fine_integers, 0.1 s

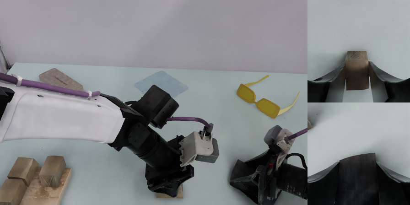R 338 -191 19, 55 79 -27, 82 -58 -2, 61. L 291 -31 36, 0 -64 -77, -100 0 0, 38. Camera -34 7 565, 75 3 -67, 5 -100 1
33772,-19073,1859,-18999,-9653,-14208,6072,29106,-3057,3596,18216,-18213,6496,3801

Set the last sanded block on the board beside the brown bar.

33778,-19065,1871,-19001,-9643,-14204,4294,29043,-2893,3515,18268,-18208,6374,0
